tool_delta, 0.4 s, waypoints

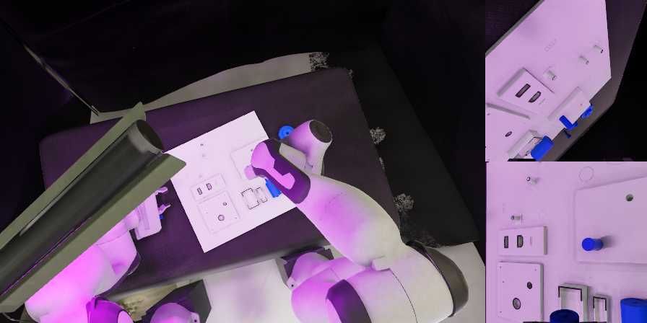R 71 1088 204, -44 88 -19, 79 48 38, 13. L -241 1109 122, 76 47 45, -4 -66 75, 37. Camera 1257, 0 98 21, 100 0 0

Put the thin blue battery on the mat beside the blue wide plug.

R572409518560501502487 L458568525481482557499
